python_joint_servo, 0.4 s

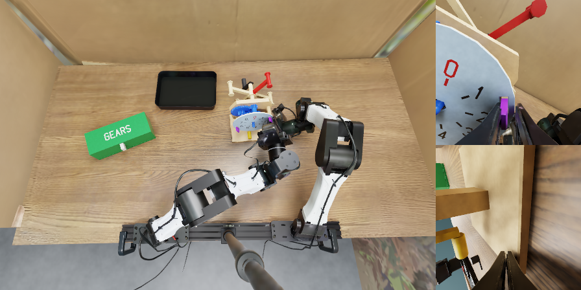R joints -6 130 83 -56 -54 -15, 377 -154 24, -3 81 -58, 3 -58 -81, 0. L joints -65 125 75 49 -68 -31, 359 -149 193, 100 6 -1, 6 -87 50, 14. Camera 33 34 893, 33 1 -94, -1 -100 -1
right.servo_j([-0.110, 2.263, 1.443, -0.974, -0.941, -0.262])
right.gripper.move(0.000)
left.servo_j([-1.134, 2.186, 1.313, 0.849, -1.194, -0.548])
left.gripper.move(0.014)

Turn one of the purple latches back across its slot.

right.servo_j([-0.095, 2.294, 1.417, -0.962, -0.857, -0.262])
left.servo_j([-1.140, 2.177, 1.282, 0.883, -1.201, -0.536])
left.gripper.move(0.000)
